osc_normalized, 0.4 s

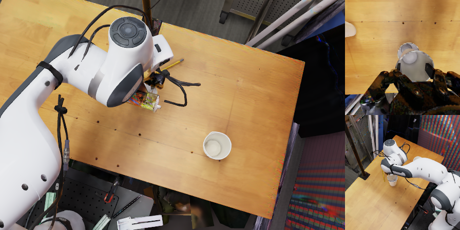R 542 -80 206, 1 1 -100, -9 100 1, 58. Camera 321 -256 1063, 19 6 -98, 39 -92 2

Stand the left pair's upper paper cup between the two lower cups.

[0.004, -0.001, -0.001, 0.000, 0.000, 0.000, -0.47]
